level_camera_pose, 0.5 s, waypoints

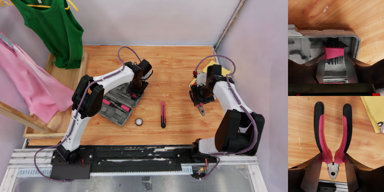R 310 766 366, -5 96 27, 97 -1 23, 44. L -39 825 437, 7 99 14, 86 1 -51, 39. Camera 844, 1 88 47, 100 -2 0
R578692341495596527597499523044 L490706359507599514586501449039

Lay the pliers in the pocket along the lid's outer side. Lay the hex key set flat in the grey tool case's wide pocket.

R578692341495596527597499523030 L492701360509598516586500448040
